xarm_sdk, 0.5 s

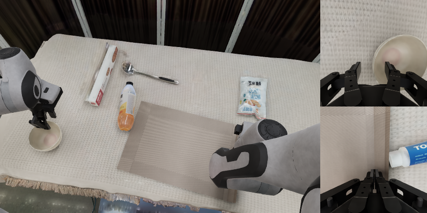R 338 -242 27, 1 0 -100, -15 -99 0, 1. L 385 467 60, -19 0 -98, -98 0 19, 45. Camera 104 -4 870, 44 7 -89, 15 -99 0
right.set_servo_cartesian([337.7, -241.5, 27.3, 179.8, -0.3, -8.4])
right.set_gripper_position(13)
left.set_servo_cartesian([385.3, 466.8, 60.2, 169.1, -0.1, -90.0])
left.set_gripper_position(451)

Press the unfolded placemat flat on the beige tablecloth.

right.set_servo_cartesian([337.1, -241.1, 22.1, 179.6, 0.0, -8.6])
right.set_gripper_position(0)
left.set_servo_cartesian([385.4, 466.8, 60.4, 169.2, -0.2, -90.0])
left.set_gripper_position(449)
